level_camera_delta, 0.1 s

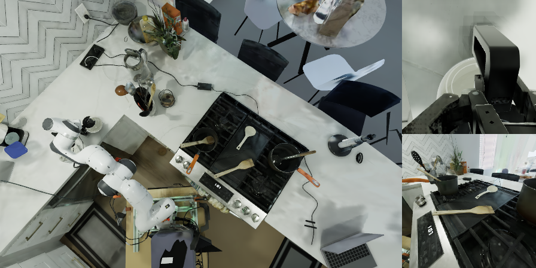R -836 1398 387, -2 98 19, -79 -13 60, 30. Camera 1491, 0 97 24, 100 0 0

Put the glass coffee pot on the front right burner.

R501497500500500500470
